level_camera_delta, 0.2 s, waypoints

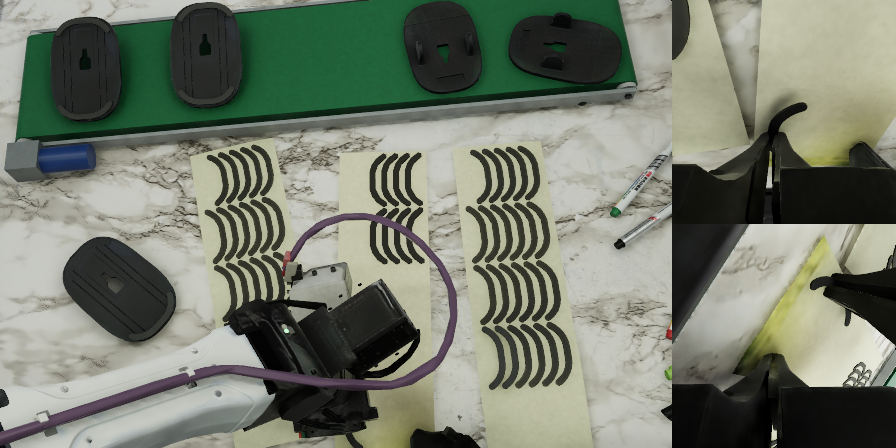R 5 837 102, -61 74 28, -55 -66 51, 0. L -68 836 133, 10 98 14, 99 -12 12, 5. Camera 852, -9 92 38, 100 9 0

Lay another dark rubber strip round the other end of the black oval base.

R506508496497500496500 L496503498514497492495
